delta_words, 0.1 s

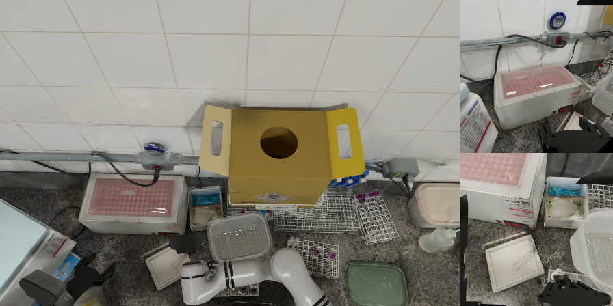R -108 1099 185, -5 96 26, 98 0 19, 12. L -380 962 171, 32 60 73, 93 -3 -38, 62. Camera 1200, -1 88 48, 100 1 0

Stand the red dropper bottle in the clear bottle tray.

R right 1 down 9 tipaway 0 close 12
